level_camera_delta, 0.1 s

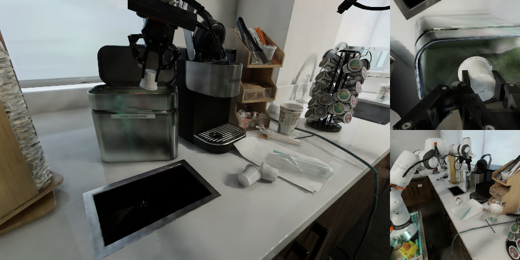R -119 93 534, -25 96 11, -96 -24 -11, 33. Camera 351, 2 43 90, 100 -4 0

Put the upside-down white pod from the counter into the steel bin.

R484532513503504500467
